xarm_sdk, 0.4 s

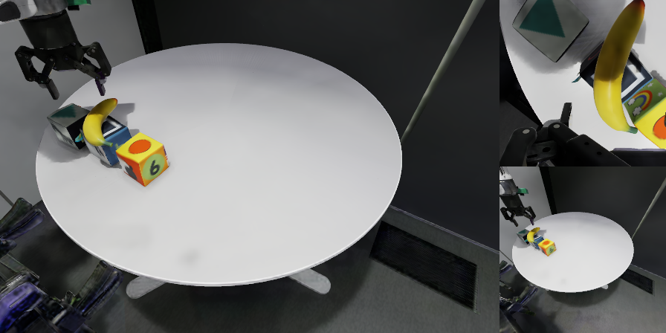R 501 142 171, 0 -1 -100, 67 -74 0, 84. Camera 239 -424 517, 59 34 -73, 52 -85 3
arm.set_servo_cartesian([501.0, 142.4, 170.8, 179.9, 0.3, 42.2])
arm.set_gripper_position(850)

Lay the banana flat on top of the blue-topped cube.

finish()
